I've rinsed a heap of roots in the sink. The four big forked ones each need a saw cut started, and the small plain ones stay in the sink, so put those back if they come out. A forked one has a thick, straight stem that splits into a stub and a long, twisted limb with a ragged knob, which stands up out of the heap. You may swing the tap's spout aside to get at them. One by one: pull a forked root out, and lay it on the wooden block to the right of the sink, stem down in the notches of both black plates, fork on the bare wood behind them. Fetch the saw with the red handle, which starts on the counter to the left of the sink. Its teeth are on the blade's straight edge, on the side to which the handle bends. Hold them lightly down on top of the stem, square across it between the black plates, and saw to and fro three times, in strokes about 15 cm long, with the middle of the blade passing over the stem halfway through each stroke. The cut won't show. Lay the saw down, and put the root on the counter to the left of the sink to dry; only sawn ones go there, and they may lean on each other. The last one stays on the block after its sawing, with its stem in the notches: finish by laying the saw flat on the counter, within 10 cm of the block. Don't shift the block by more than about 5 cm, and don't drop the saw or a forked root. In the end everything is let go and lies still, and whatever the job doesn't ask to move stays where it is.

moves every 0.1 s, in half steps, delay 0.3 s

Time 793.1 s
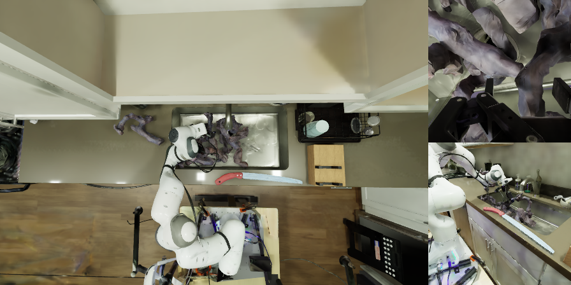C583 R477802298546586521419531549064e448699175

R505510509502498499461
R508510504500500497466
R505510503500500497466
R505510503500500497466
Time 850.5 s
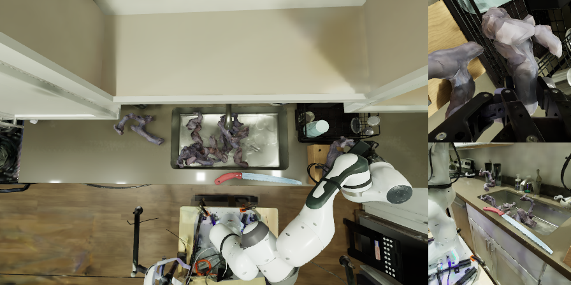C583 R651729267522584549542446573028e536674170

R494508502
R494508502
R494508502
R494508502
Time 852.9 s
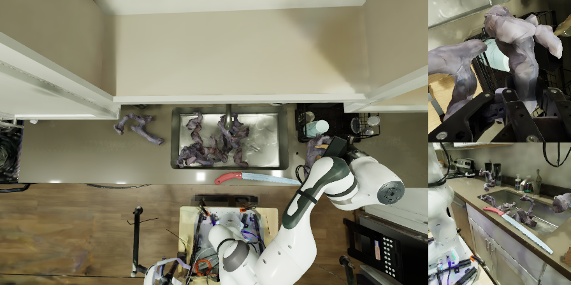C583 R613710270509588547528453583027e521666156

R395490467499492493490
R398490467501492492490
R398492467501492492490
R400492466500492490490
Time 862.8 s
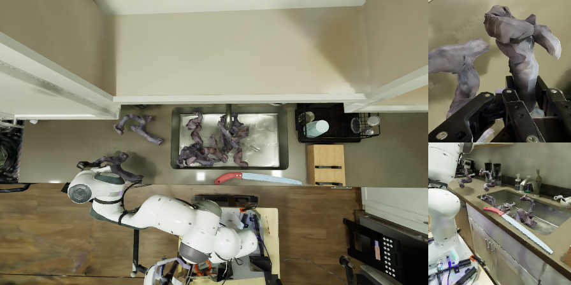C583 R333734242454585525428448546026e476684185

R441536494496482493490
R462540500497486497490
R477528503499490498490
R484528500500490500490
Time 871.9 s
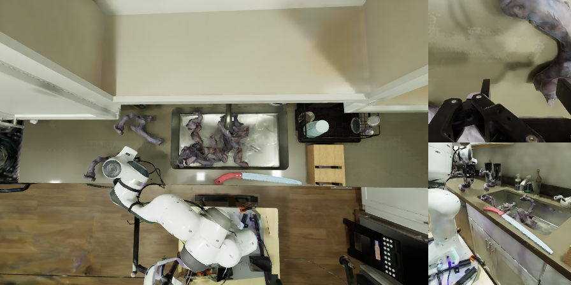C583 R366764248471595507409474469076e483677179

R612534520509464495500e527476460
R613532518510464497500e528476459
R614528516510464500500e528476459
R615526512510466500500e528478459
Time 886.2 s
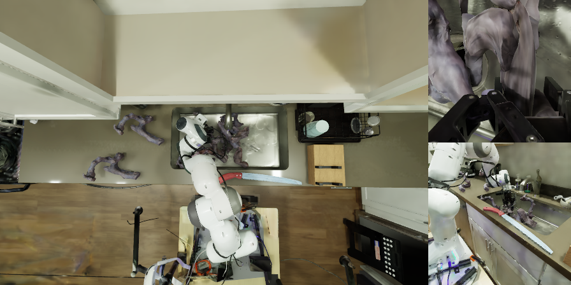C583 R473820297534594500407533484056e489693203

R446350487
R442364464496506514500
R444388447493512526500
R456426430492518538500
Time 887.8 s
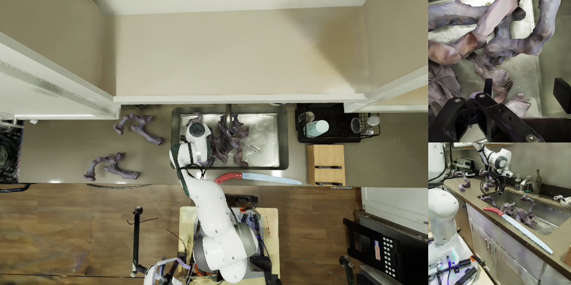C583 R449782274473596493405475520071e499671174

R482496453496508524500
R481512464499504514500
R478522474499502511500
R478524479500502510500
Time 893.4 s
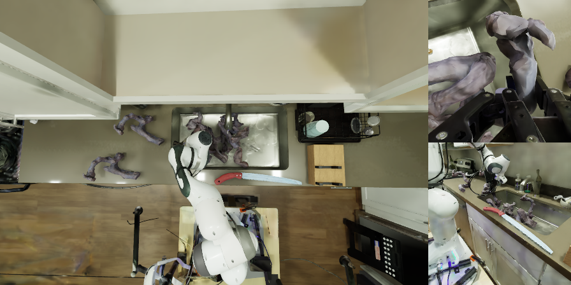C583 R430780265446584490419452534026e499670172

R516358510
R519354508
R527356504
R530358502
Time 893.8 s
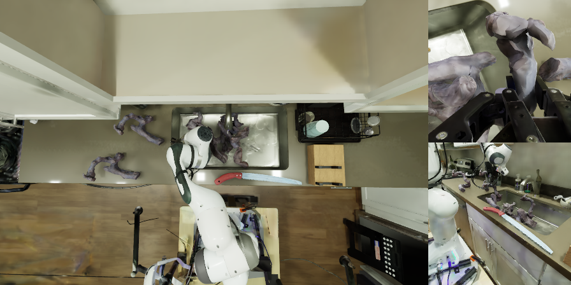C583 R431764268446583489419452534026e501668167

R532360497
R532362497
R522398498
R512432498
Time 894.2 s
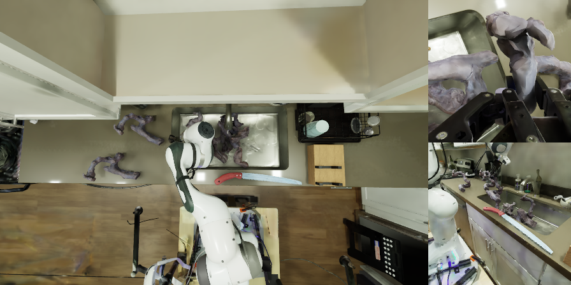C583 R435745269446583490419452534026e502666162

R503464500
R497480500
R497484500
R497482500
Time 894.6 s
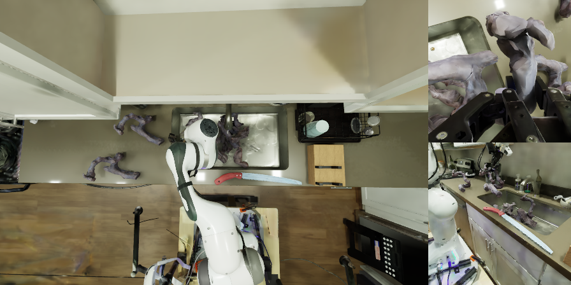C583 R438732268446584490419452534026e504666159

R496482501
R496484501
R496488498
R500494497
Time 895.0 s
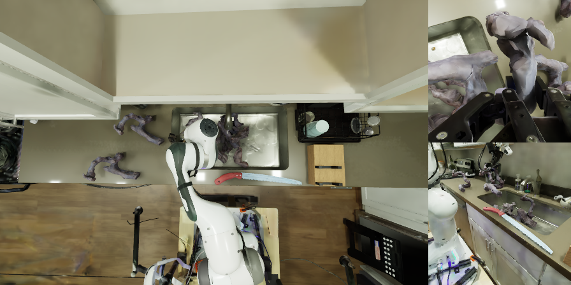C583 R438732269446584490419452534026e504666159

hold
hold
hold
hold
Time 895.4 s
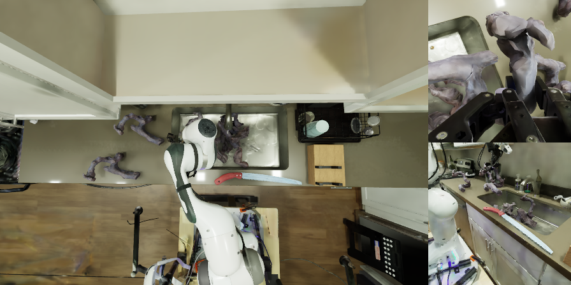C583 R438730269447584491419452534026e504666158

R499504498
R499504498
R512502496500504497490
R526500494500506497490
R554498487499512496490
R577494481498516494490
R595492474496520493490
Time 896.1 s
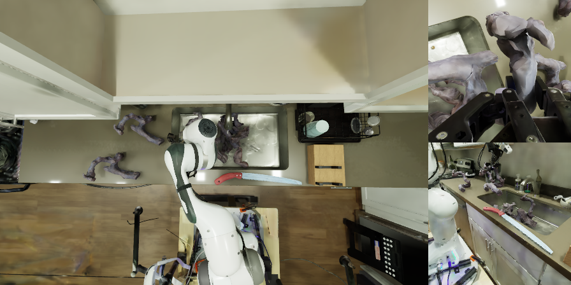C583 R439730269447584491419453534026e504666158

R601490472498522491490
R601492469498522491490
R598492469498522491490
R598494469496522493490
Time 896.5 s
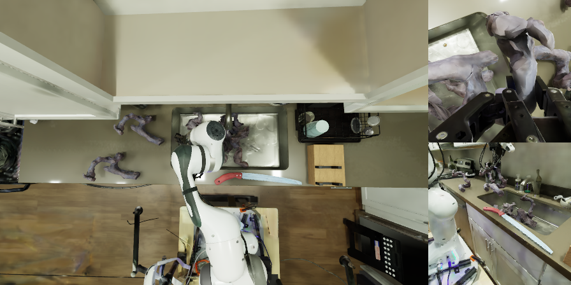C583 R449729268449586494420456541026e506665154

R598496471496522493490
R598496474496522493490
R596496476498522491490
R595496477499522493490
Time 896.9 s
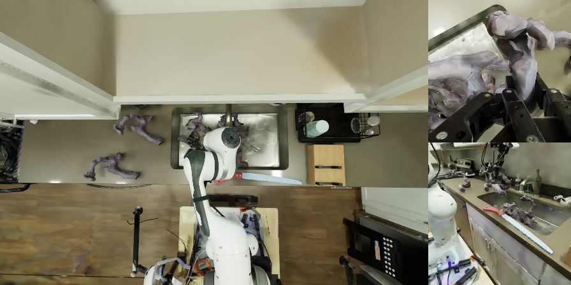C583 R464727265453588498423460550026e508664146

R595496477499522493490
R596496478499522493490
R596494481499522493490
R594494482499522493490
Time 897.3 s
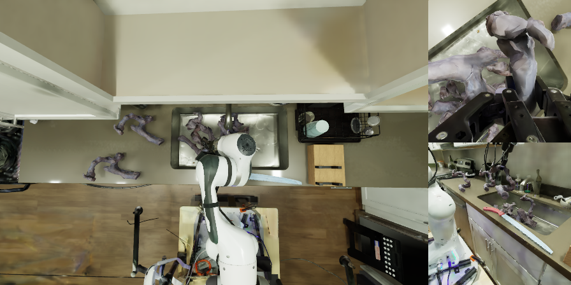C583 R479725262456590502428464559026e509664141

R595494484498522494490
R594494485498522494490
R595496487498522494490
R594494488499522493490
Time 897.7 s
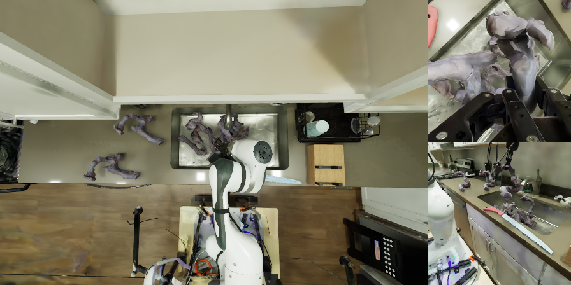C583 R494724260460591506433466567026e510665137

R593494491499522493490
R593492491499520493490
R593490494501520494490
R594488495501520494490
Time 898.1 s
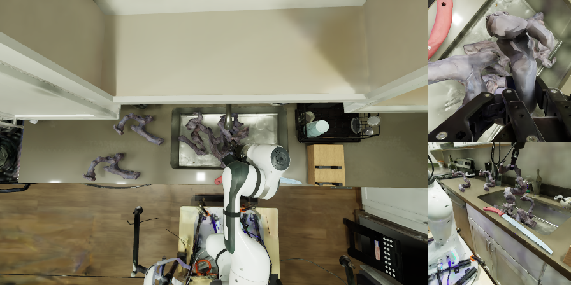C583 R509723259464593510441469574026e510665134

R595486500501520494490
R598484503501520494490
R598484506501522494490
R597484508499522493490
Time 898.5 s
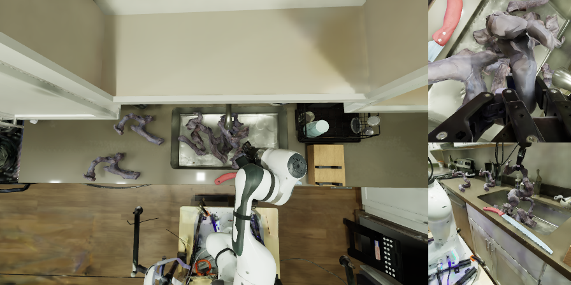C583 R524722257467593514448470580026e510665133

R598486513499520493490
R601488516499520493490
R603488519501520494490
R605488520501520494490
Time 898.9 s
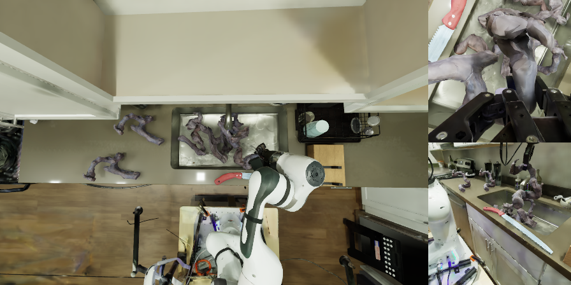C583 R538720256471594518457470585026e510665133

R606488522501520494490
R606488525501520494490
R607486526501520494490
R608486528502522493490
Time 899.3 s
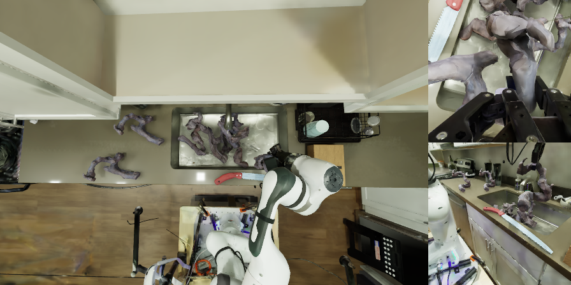C583 R552718255475594521466471589026e512665136

R608486528502522493490
R609486529502520493490
R611486531502520493490
R612486533502520493490
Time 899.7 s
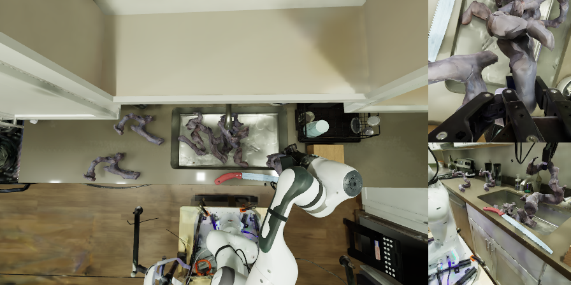C583 R567717255479595524476471592026e514665141

R612486535503520495490
R610486537505520496490
R610486539506520495490
R610486539507522496490
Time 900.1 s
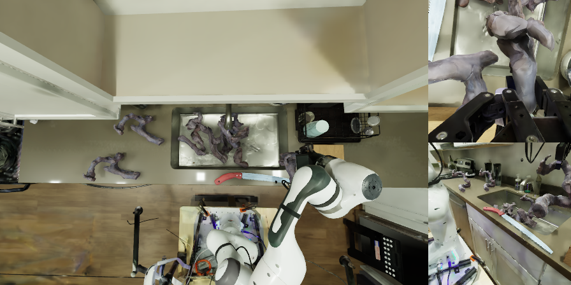C583 R582715256483595527485471594026e516665146

R611484541507522496490
R611484541509520498490
R612484543509520498490
R614484544509520498490
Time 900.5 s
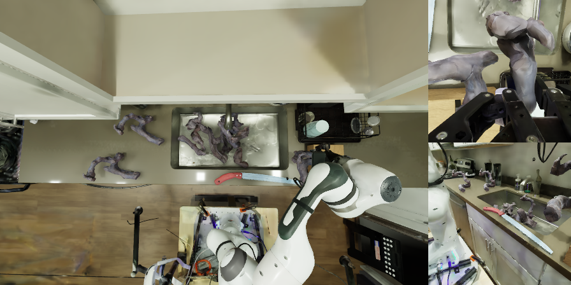C583 R596713257488595529495470595026e520666153

R612486543506520498490
R612486543506520498490
R613486540506518498490
R606486538507518499490
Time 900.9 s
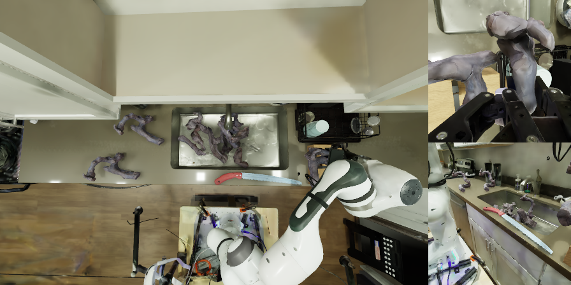C583 R611711259493594533505467594026e525668161

R583490533504512499490
R574492530504510499490
R564492531503510500490
R560492529506508501490
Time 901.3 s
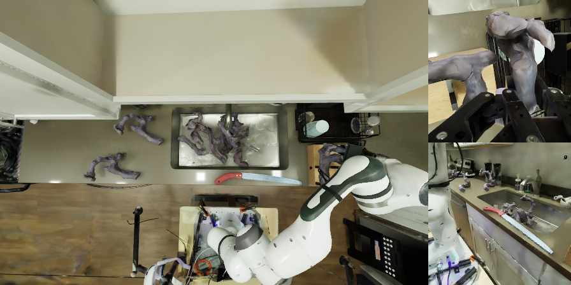C583 R625709262497593536514464592026e531672169

R556492524506508501490
R551494521504506499490
R544496519
R538496518503504500490
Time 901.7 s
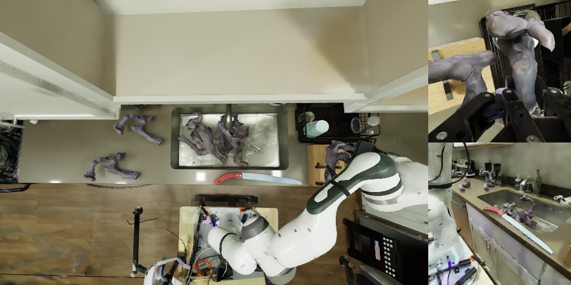C583 R632708264499593537519463591026e536676174

R535496518
R535498518504504502490
R537498516506504501490
R531500516
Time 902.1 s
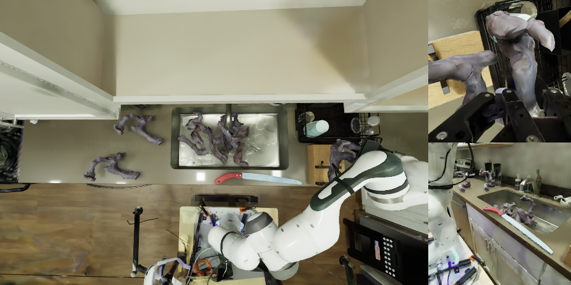C583 R637708265501593538521463590026e540678176

R524500514
R519500513
R514498511
R515500509
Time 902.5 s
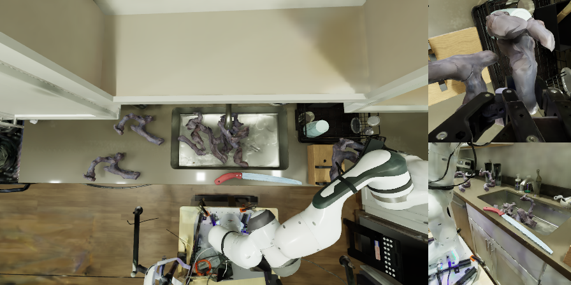C583 R639708265501592538523463590026e542680178

R509502505
R505502503
hold
hold
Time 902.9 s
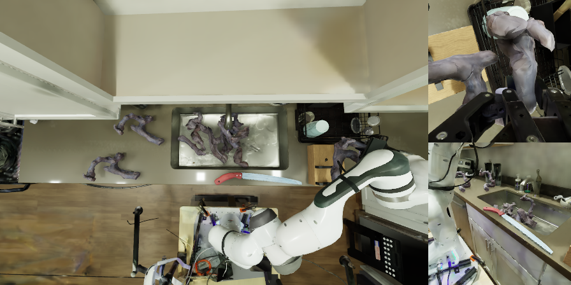C583 R641707266501592539524461589026e544681179

R497498500
R497498500
hold
hold
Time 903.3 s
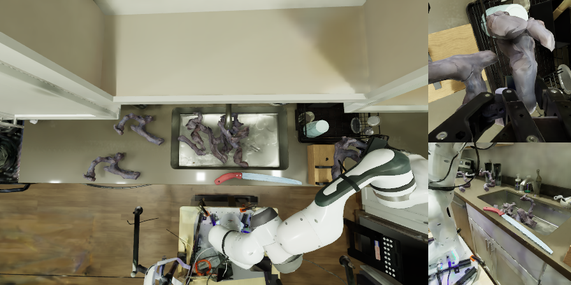C583 R642708267501592540524461589026e545682179

hold
hold
hold
hold
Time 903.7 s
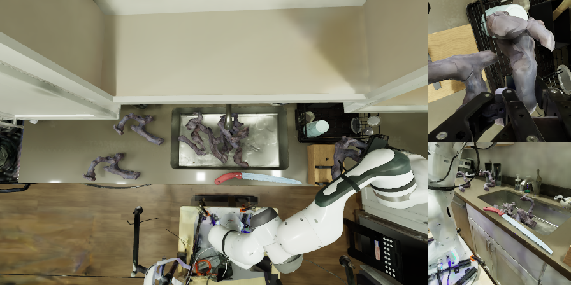C583 R642708267501592540523461589026e545682179

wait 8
R503524497498500504490
R509550498498500507490
R512568498499500508490
R516578500499500508490
R515574503
R514566507
R509558508
R506548508
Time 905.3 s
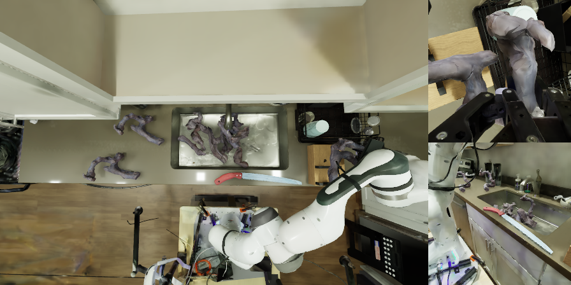C583 R642715266497592538524464590026e545683179

R502540509
R499526506
R497520505
R498518504
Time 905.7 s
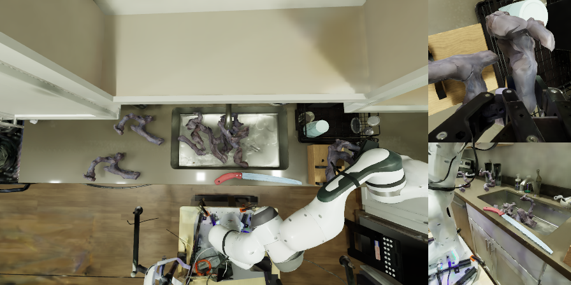C583 R644724266496592538525464590026e545683180

R497520503
R497522503
R497522503
R497516503
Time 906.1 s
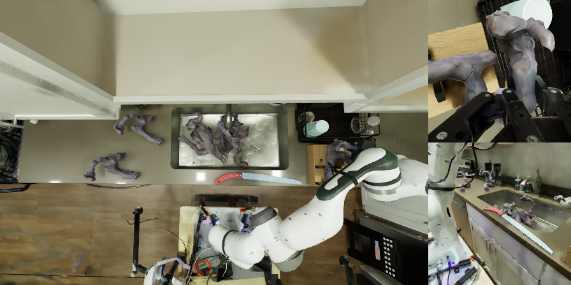C583 R644727266496592538525464590026e545683180

R497510503
R497506503
R497506503
R497508503
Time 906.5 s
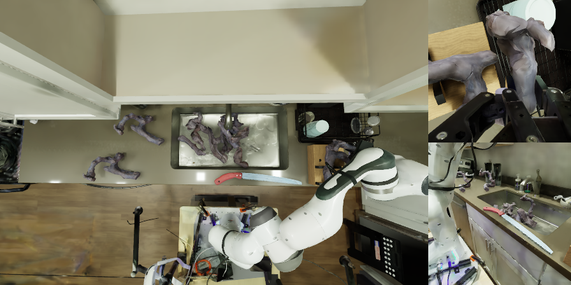C583 R644729266496592538525464590026e544682180

R498508504
R500508503
R500508503
R501508502
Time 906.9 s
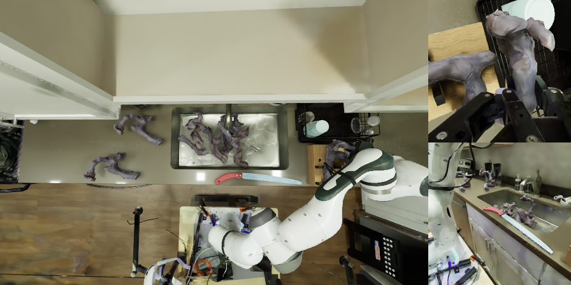C583 R644729266497592539525463589026e543681179

R500506500
R502506499
R502506499
R502506499
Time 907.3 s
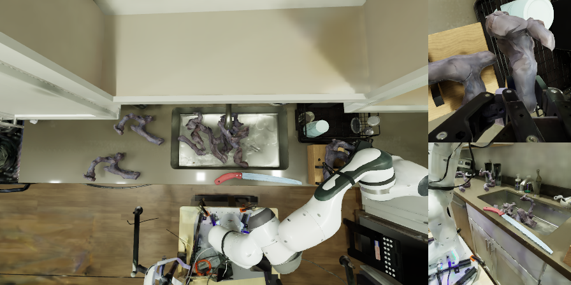C583 R643729267497592540525462589026e542681179

R502506499
R502506499
R502506499
R502506499
R502506499
R502506499
R502506499498502501540
R502506499498502501540
R502506499498502501540
R503500500500500500536
R503488500502500499527
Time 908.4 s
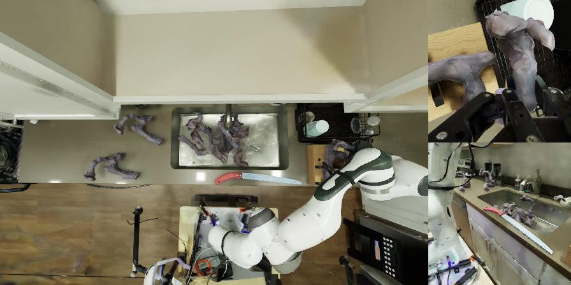C583 R643730267497592539525463589030e542681179

R503484500502500499518
R503484500502500499509
R501484502
R500488500
